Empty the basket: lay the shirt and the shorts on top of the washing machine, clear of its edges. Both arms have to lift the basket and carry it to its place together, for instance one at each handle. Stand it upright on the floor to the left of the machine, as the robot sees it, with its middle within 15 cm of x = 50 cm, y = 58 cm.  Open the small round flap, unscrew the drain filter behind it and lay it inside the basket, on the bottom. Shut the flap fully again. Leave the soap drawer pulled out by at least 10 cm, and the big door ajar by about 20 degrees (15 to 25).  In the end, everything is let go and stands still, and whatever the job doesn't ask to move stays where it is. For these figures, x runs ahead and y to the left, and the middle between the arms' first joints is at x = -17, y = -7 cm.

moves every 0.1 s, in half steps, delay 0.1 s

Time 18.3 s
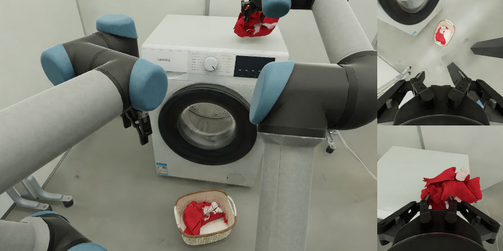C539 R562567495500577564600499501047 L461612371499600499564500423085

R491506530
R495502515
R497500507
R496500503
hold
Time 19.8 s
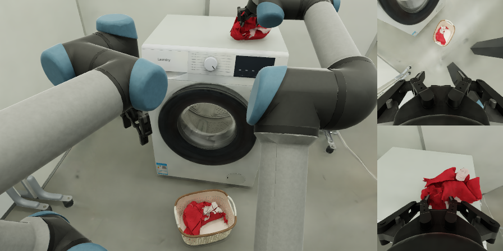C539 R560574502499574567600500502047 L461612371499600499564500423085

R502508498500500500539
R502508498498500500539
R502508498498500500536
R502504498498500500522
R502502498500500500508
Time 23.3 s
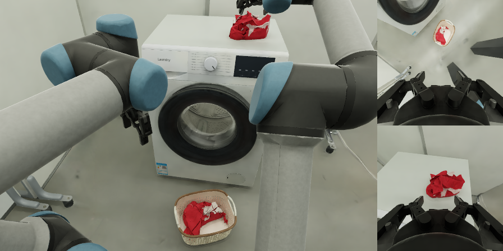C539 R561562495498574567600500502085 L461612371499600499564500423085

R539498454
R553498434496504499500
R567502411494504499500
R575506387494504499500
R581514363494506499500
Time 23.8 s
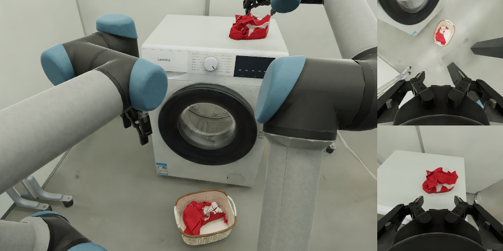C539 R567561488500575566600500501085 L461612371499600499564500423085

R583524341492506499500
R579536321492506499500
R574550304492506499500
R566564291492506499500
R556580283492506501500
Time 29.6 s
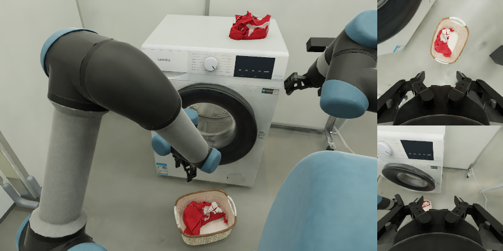C539 R585596402505582557600500492085 L493700407493600493554498416085

hold
L507508505502498500500
L523532514506498499500
L545568526510498498500
L572614538516498497500
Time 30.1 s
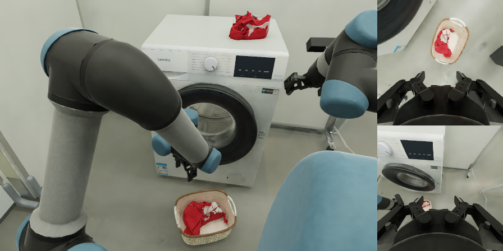C539 R585596402505582557600500492085 L494700407493600494554499416085

L595658544522498496500
L611696541528496495500
L617724532529496493500
L591682520523496494500
L587690507525496491500
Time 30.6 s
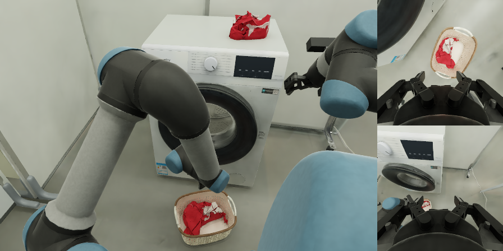C539 R585596402505582557600500492085 L508723413496600506555507417085

L576694492525494489500
L569702479525494489500
L558696471524494488500
L543674466520496488500
L527634469515496491500
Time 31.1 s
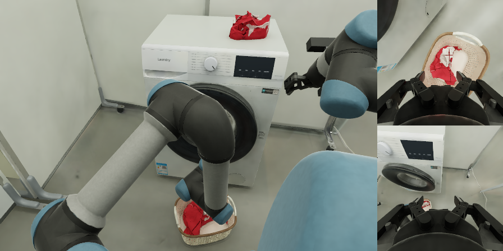C539 R585596402505582557600500492085 L519751412500598518558515420085

L514590477509498494500
L507554484506498497500
L503530491
L501518496
L500512498
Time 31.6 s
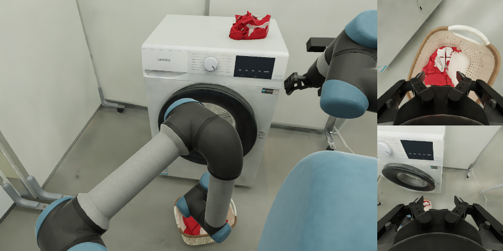C539 R585596402505582557600500492085 L522764409503597524560517422085

L498508498
L498506498
L498504498
hold
hold
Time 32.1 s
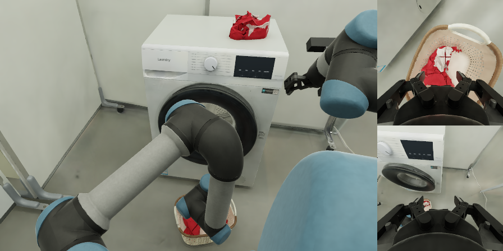C539 R585596402505582557600500492085 L522765409503597524560517422085

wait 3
L503510504500500500490
L505522505500500500490
L505534507500498500490
L506542509
L506546511
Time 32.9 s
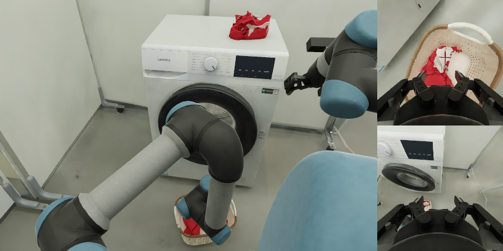C539 R585596402505582557600500492085 L522767410503597524560517422076

L506544509
L504544511
L500544512
L498546513
L498548513
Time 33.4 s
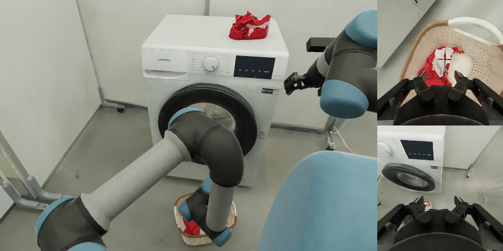C539 R585596402505582557600500492085 L524774411503597524560517422075

L498550513
L498546513
L496534509
L495522507
L494514503
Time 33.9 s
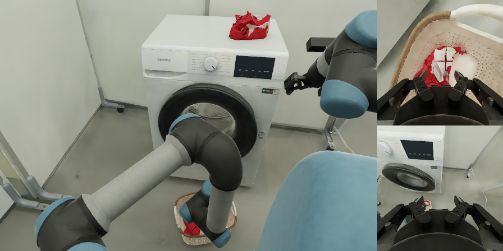C539 R585596402505582557600500492085 L524780413503597524560517422075

L496508503
L496504501500498500460
L496502501500498500460
L496502501500498500460
hold
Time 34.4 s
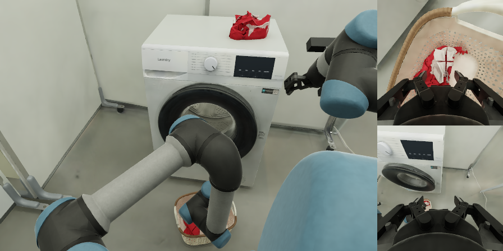C539 R585596402505582557600500492085 L524782413503597524561517422069

L498500500500500500460
L498500500500500500460
L500500500500500500464
L500500500500500500465
L500500500500500500472
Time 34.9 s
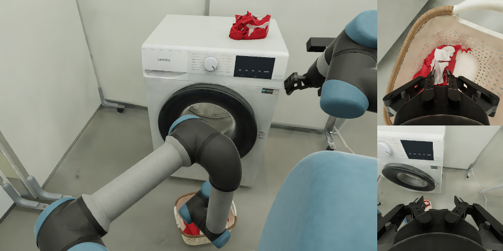C539 R585596402505582557600500492085 L523782413503597524561517423027

L500500500500500500475
L500500500500500500475
L500500500500500500475
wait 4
L500488498
L499476496
L501464494
L501454494
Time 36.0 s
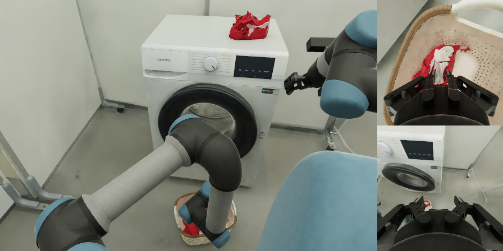C539 R585596402505582557600500492085 L523781413503597524561517423025

L503450493
L504446491
L504446491
L505456493
L505456493
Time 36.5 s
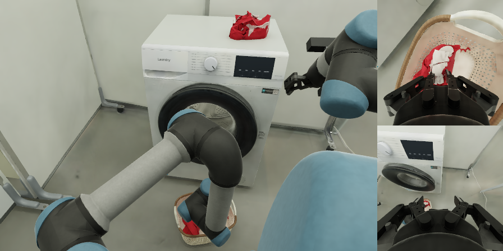C539 R585596402505582557600500492085 L522775411503597524561517423025

L507454493
L507450493
L507448493
L506446491
L504446491
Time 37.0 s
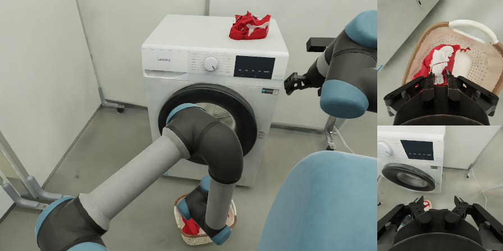C539 R585596402505582557600500492085 L522769410503597524561517423025

L504446491
L505456493
L505456493
L507454493
L506452491
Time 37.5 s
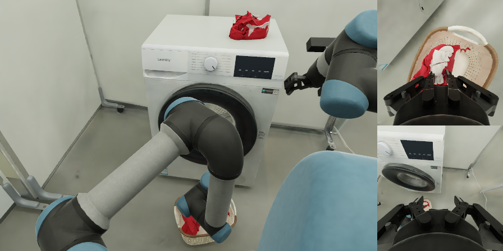C539 R585596402505582557600500492085 L522762409503597524561517423025

L506448491
L504446491
L504446491
L504444491
L505456493
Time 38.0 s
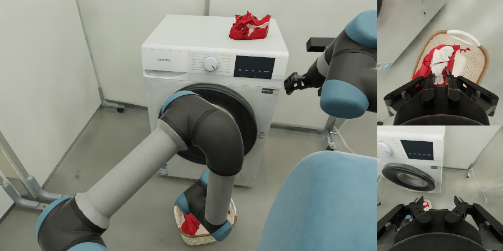C539 R585596402505582557600500492085 L522756408503597524561517423025

L505468495
L506478497
L506486499
L506490499
L504496499
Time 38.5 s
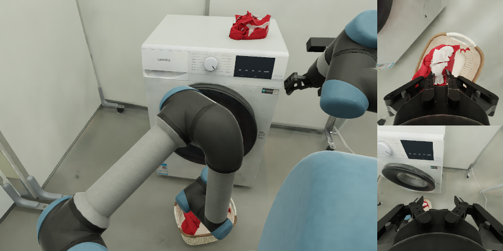C539 R585596402505582557600500492085 L522751407503597524561517423025

hold
hold
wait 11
L499488504500502502490
L493454516503510506490
L481404528506522511490
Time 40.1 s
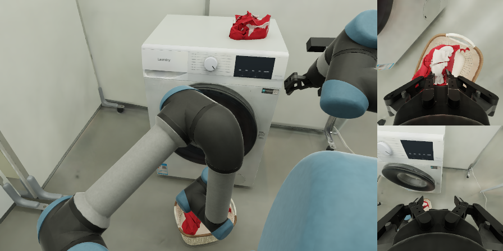C539 R585596402505582557600500492085 L522750407503597524561518423025

L463346541511534516490
L440292549514546524490
L414250550517556529490
L424296538512546524490
L401282528513552528490
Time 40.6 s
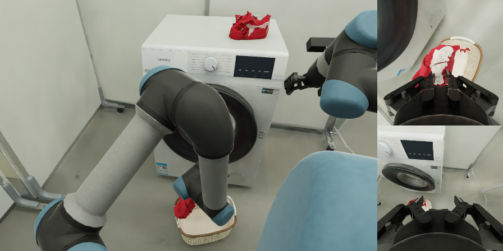C539 R585596402505582557600500492085 L518731412499596528547525415025

L383276515512554532490
L402322508511544526490
L384314497510546531490
L374320486510546533490
L366326477508546533490
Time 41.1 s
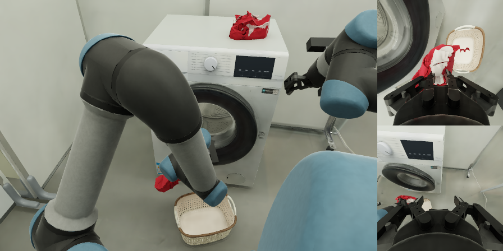C539 R585596402505582557600500492085 L503700416494593535519536409025

L373344472508542531490
L396382474505534526490
L429422480503522518490
L457454487502514510490
L476476492501508506490
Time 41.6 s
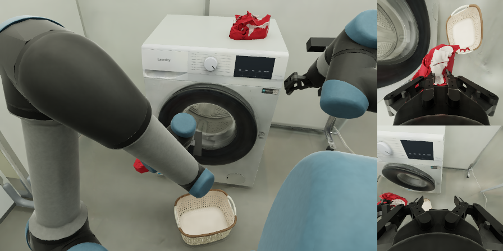C539 R585596402505582557600500492085 L485677412487590541492540409025

L487486496
L491492497
L496496499
L496496499
hold
